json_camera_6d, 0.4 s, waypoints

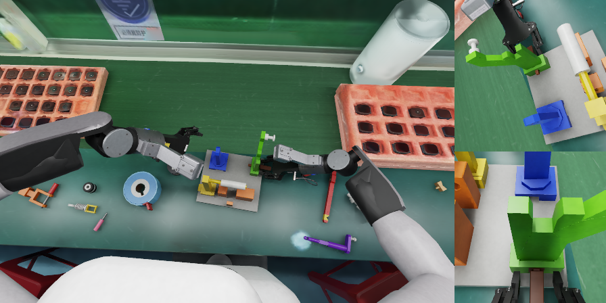R 129 56 834, -73 10 67, 17 -93 33, 37. L -95 -15 689, 52 4 86, -37 91 19, 67. Camera 841, 0 -33 -94
{"right": {"position": [0.129, 0.056, 0.834], "rotation": [-0.658, -0.355, -0.663, 0.174, -0.929, 0.325], "gripper": 0.037}, "left": {"position": [-0.095, -0.015, 0.689], "rotation": [0.772, 0.413, -0.483, -0.371, 0.910, 0.185], "gripper": 0.067}}

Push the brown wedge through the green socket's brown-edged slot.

{"right": {"position": [0.163, 0.044, 0.786], "rotation": [-0.664, -0.353, -0.660, 0.173, -0.930, 0.324], "gripper": 0.070}, "left": {"position": [-0.095, -0.015, 0.689], "rotation": [0.773, 0.412, -0.482, -0.369, 0.911, 0.185], "gripper": 0.067}}
